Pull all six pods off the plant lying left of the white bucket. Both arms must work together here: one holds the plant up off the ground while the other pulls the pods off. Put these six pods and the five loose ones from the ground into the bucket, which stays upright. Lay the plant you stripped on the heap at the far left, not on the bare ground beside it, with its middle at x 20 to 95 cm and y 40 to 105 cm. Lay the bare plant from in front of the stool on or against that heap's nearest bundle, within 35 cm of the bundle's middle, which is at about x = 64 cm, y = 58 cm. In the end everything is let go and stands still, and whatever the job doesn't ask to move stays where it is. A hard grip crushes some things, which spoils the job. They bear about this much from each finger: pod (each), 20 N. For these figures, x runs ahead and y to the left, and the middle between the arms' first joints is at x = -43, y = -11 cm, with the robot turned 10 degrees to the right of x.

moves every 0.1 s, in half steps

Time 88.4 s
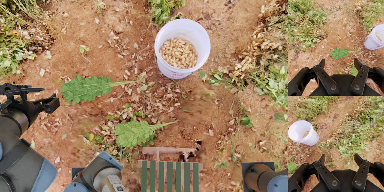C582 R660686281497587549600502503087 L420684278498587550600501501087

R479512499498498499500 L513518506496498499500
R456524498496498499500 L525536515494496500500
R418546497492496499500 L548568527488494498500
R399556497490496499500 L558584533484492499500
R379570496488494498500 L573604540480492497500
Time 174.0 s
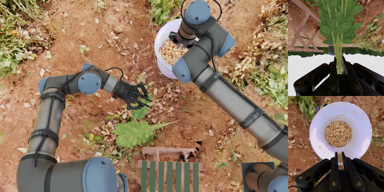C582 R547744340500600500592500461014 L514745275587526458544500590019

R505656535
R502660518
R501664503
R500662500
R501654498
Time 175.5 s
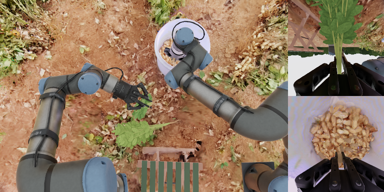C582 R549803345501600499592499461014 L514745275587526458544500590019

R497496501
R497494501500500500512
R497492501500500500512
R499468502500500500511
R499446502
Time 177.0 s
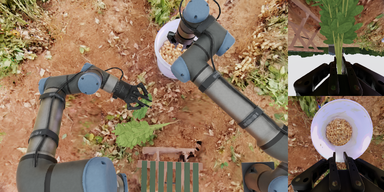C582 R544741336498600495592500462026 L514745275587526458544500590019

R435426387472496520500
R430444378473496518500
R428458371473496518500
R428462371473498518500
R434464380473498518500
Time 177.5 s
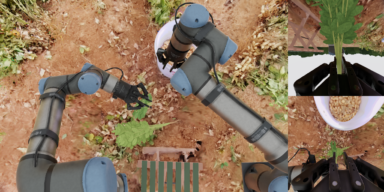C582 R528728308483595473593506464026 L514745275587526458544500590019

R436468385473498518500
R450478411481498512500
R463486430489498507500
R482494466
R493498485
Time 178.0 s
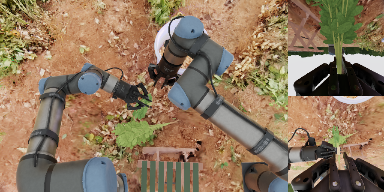C582 R520724292477590463593509464026 L514745275587526458544500590019

hold
hold
R493520491
R487538483
R484550478
R486546478
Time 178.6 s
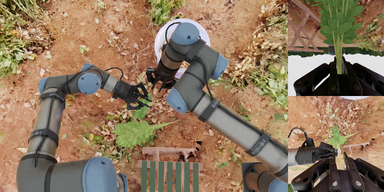C582 R518730290477590463593509464026 L514745275587526458544500590019

R488544479
R489542482
R493526489
R498510495
R500502500501500498487
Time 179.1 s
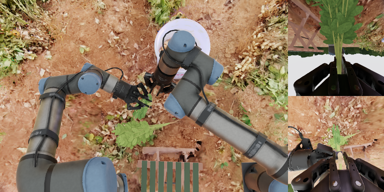C582 R516737287477590463593509464025 L514745275587526458544500590019

R500502500501500498487
R500502500501500498488
hold
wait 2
R502498513
R508496526
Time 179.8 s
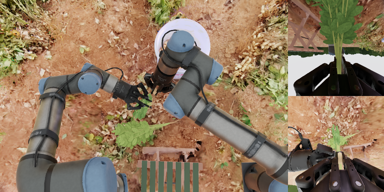C582 R516737287478590463593508464013 L514745275587526458544500590019

R511494536
R511494536
R507498522
R505500510
hold
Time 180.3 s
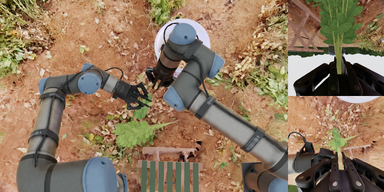C582 R518736292477590463593508464013 L514745275587526458544500590019

hold
R514490522503500499500 L478490509507506509490
R525480543505500498500 L456478518516512516490
R550488576513500492500 L417460537526520528490
R567506595519500488500 L398450545532524536490
R584518613525500483500 L377444557537528545490
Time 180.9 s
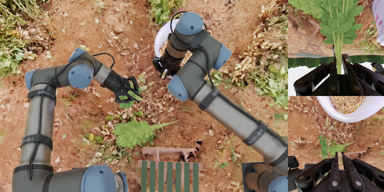C582 R527735307483594471593506465013 L499738281574549453556495583019

R587518617527500484500 L372446559541530548490
R590520620527500484500 L364452563542532549490
R588520619527500484500 L361454564542532549490
R584540613529502483500 L359460565539530545490
R579560608532500481500 L359464565538530543490
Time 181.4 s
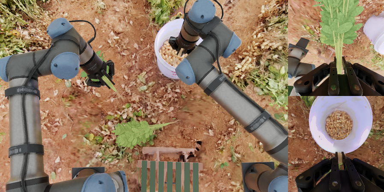C582 R547741333496600493594502465013 L468728296536585461577496564019

R560598582521500488500 L359472565534526537490
R545620560508500494500 L358474567529522533490
R522642527 L356482567526518528490
R511646512 L356488569524518527490
R502650501 L356496567524520527490
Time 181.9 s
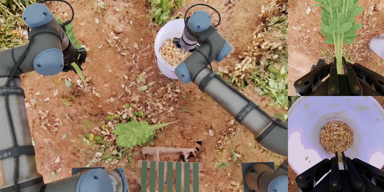C582 R554770343500600500594500465013 L435723311508597478587504549019

R502648501 L356498569524520529490
R503638499 L356504569524520529490
R502626501 L356510567524518527490
R500596500 L356512567522518527490
R500572500 L357512565522518527490
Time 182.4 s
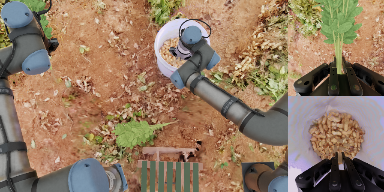C582 R554797343500600500594500465013 L402723327483599499591516537019

R503536499 L356510567522518527490
R503516499 L357510565524518527490
L356512567524518529490
L356514567524520529490
L358524567524520529490
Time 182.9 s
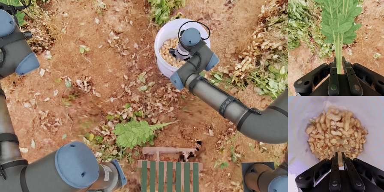C582 R555801343500600500594500465013 L369725342462590522591531528019

L359534565524520527490
L375562561515512518490
L386580554506504506490
L415588545
L433580534
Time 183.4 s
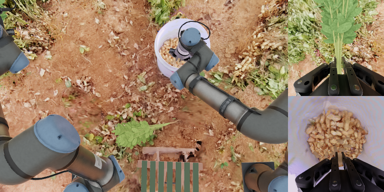C582 R555801343500600500594500465013 L343740355456584532589538525019

L459562522
L470548513
L478538507
L481540506
L479538505
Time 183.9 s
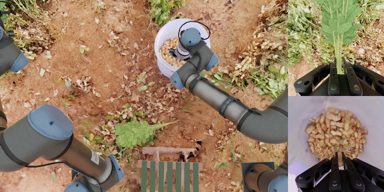C582 R555801343500600500594500465013 L337751358456584532589538525019

L482538504
L486524504
L493512502
hold
hold
hold
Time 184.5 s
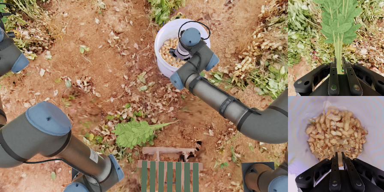C582 R555801343500600500594500465013 L335755358456584532589537525019

hold
hold
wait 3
R500498500500500500513 L503498499500500500519
R500494500500500500513 L503494499500500500519
R500468500500500500513 L514470496500500500519
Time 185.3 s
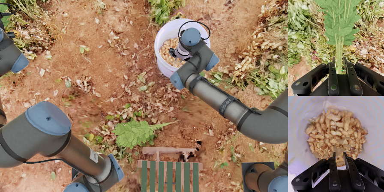C582 R555800343500600500594500465026 L335754358456584532589537525032

R497440501 L525446494500500500511
R497396503 L555416483
R497372501 L575406473
R497346501 L607432448496482492500
R497342501 L622470434493462483500
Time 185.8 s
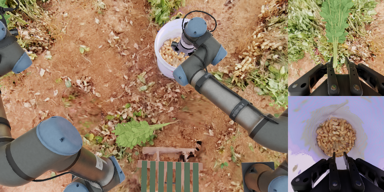C582 R555775343500600499594500465026 L351739352456585528588535530037

R504338501 L635508422493450478500
R513340500 L635522422494452481500
R546352495 L634532419494456481500
R575366492 L634532419494456481500
R617402485 L634532419494456481500
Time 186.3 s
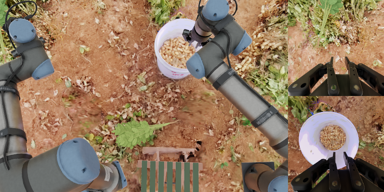C582 R565742342500600500594500465026 L381744334464593508576524560037

R635430483 L634534419494454481500
R644458482 L634534419492456480500
R633468482 L633534421492456480500
R605480485 L635536422493456483500
R577482491 L635536422493456483500
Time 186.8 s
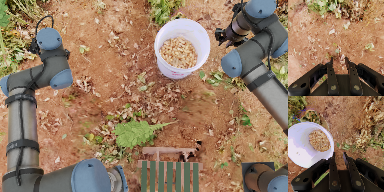C582 R592733339500600500594500465026 L409751318477597494556519581037

R537490496 L635538422493460483500
R516494497 L633536421493462483500
L633538421494466485500
L632538423496468486500
L634540424496472488500
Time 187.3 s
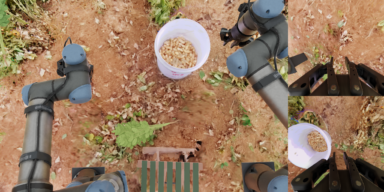C582 R597732338500600500594500465026 L443761298494599484530517594037

L632540425496472488500
L632542425495474490500
L632542425498472489500
L632542423496474488500
L632542423496472488500
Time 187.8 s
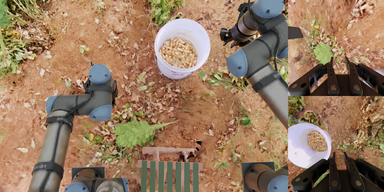C582 R597732338500600500594500465026 L470770283506598482512518598037

L632544425495474490500
L632544425497472490500
L632544425496474488500
L632544423496474488500
L622554428496474488500
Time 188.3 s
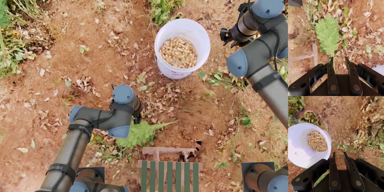C582 R597732338500600500594500465026 L503781265520596482491520597037

L615566432495472490500
L587580445496482492500
L568588456497494497500
L538582471
L527570478
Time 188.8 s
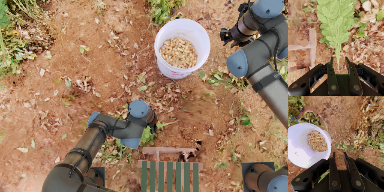C582 R597732338500600500594500465026 L520798255526595482483523596037

L511538487
L505516491
L499502496
L499502496
hold
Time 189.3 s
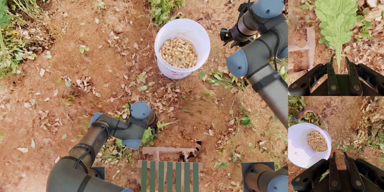C582 R597732338500600500594500465026 L521802254526595482483523596037

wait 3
L508518496500498500494
L516538495498496499494
L522550493499496497494
L519548494499496497500
L515540494
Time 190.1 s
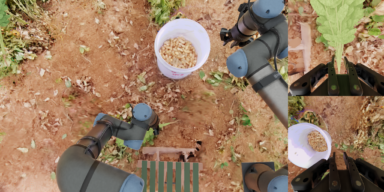C582 R597732338500600500594500465026 L525810253527594482481524595031

L511536493
L506520496
L503508499
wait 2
L502502501
L502504501
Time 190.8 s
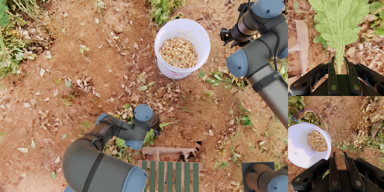C582 R597732338500600500594500465026 L526814252527594482481524595031

L502504501
L501504503
L502504501
L502504501
L502504501
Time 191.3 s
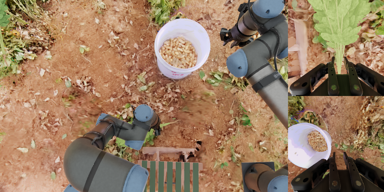C582 R597732338500600500594500465026 L526815252527594482481524595031

L502504501
L502504501
L502504501
hold
L502504501
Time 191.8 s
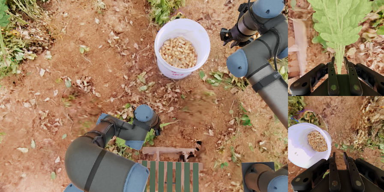C582 R597732338500600500594500465026 L526816252527594482481524595031

L502504501
L502506501
L502506501
L502504501
L504502501
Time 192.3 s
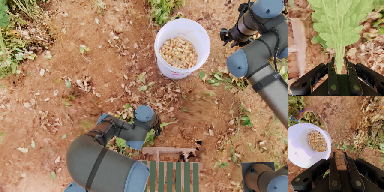C582 R597732338500600500594500465026 L527817252527594482481524595031

L504504501
L502504501
hold
hold
hold
hold
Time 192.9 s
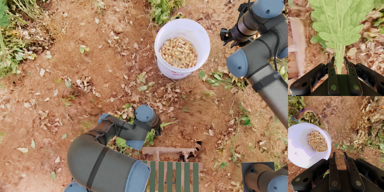C582 R597732338500600500594500465026 L527817252527594482481524595031

L499500502500500500469
L499500502500500500469
L500500500500500500471
L500500500500500500479
L500500500500500500481
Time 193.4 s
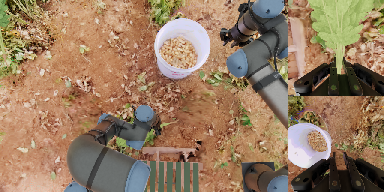C582 R597732338500600500594500465026 L527817252527594482481524595019

L500500500500500500481
L500500500500500500481
L499470502
L497442503
L494394506
L491370507
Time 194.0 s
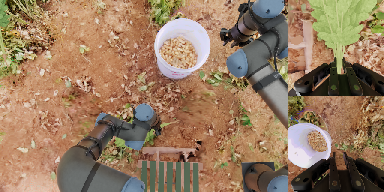C582 R597732338500600500594500465026 L526805252527594481481524595017

L478348520
L464348530
L434364549502516505490
L413382561503530510490
L391406577504538512490
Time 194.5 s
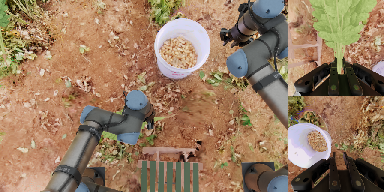C582 R597732338500600500594500465026 L516776260523595480488523597016

L385418581504534512490
L380428585504534512490
L380428585504534512490
L380428585504534512490
L380428583502534511490
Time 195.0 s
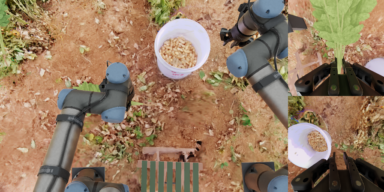C582 R597732338500600500594500465026 L489759279508597479513520597015

L380432585502536511490
L377436587502536511490
L376440588504536512490
L374444588504536512490
L374452590504538514490
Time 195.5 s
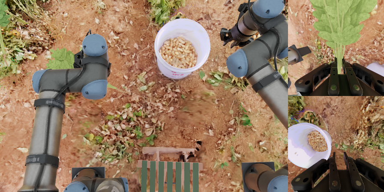C582 R597732338500600500594500465026 L457743301491598482541520589015

L372456593504540514490
L372464595504542514490
L369470597504544514490
L369482597503544516490
L371486599503546516490
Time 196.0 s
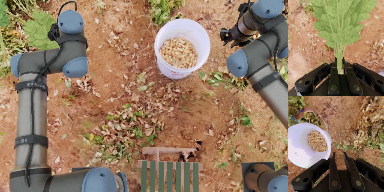C582 R597732338500600500594500465026 L428736323475596490566525571015

L371496599503546516490
L370502601505546516490
L370510601505546516490
L372512602505548516490
L371520599505552516490
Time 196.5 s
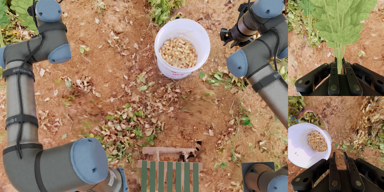C582 R597732338500600500594500465026 L401737344463593504583531546015

L371528597504556518490
L378552589502538513490
L385570581500516506490
L408584559
L426584542
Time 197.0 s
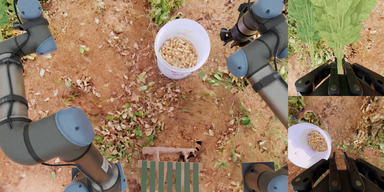C582 R597732338500600500594500465026 L373752365458589516589538525015

L454570522
L465552515
L478540507
L478538507
L481538506
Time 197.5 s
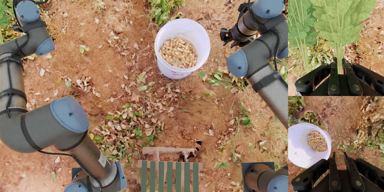C582 R597732338500600500594500465026 L366763368458589516589538525015

L482540504
L489524502
L494510500
hold
hold
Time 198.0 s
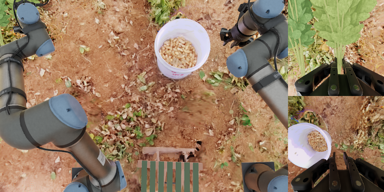C582 R597732338500600500594500465026 L364767368458589516589538525015

L501498498500500500523
L503494499500500500523
L511474498500500500523
L521452495500500500514
L534420488
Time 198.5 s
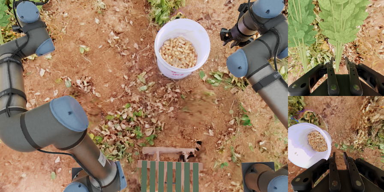C582 R597732338500600500594500465026 L366762367458589515589538525038

L540400482
L540386463
L537382449
L525394434
L519406433
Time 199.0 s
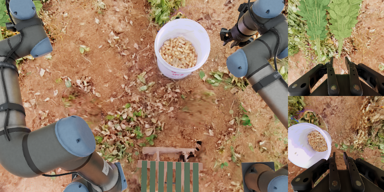C582 R597732338500600500594500465026 L374738357458589515589538525038

L509434442
L507448456
L502474477
L501488490
hold
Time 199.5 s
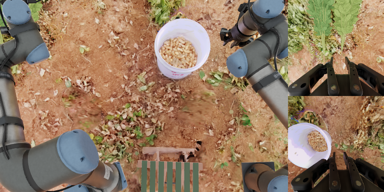C582 R597732338500600500594500465026 L375730350458589516589538525038

hold
hold
hold
hold
hold
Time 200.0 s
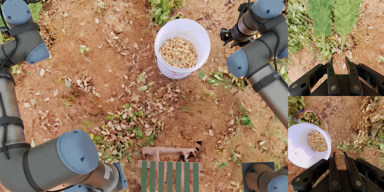C582 R597732338500600500594500465026 L375730350458589515589538525038

hold
hold
hold
hold
hold
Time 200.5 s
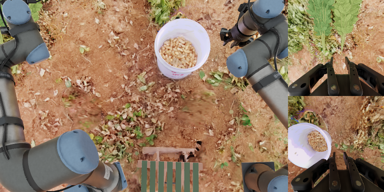C582 R597732338500600500594500465026 L375730350458589515589538525038

done
